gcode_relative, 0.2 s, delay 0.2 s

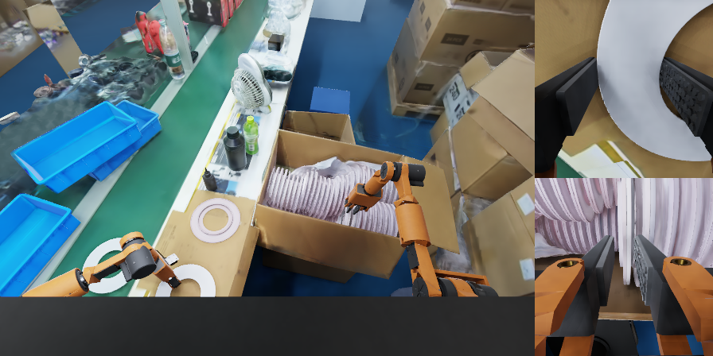R 536 -328 58, 17 0 -99, -23 -97 -4, 17. L 295 322 15, 0 0 -100, -69 -72 0, 49. Base. Camera 59 0 924, 59 0 -81, 0 -100 0

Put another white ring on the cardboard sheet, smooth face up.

T1 G91 G1 X0.0 Y0.0 Z0.0 A0.0 B0.0 C0.0 S19.5
T2 G91 G1 X0.0 Y0.0 Z0.0 A0.0 B0.0 C0.0 S11.6
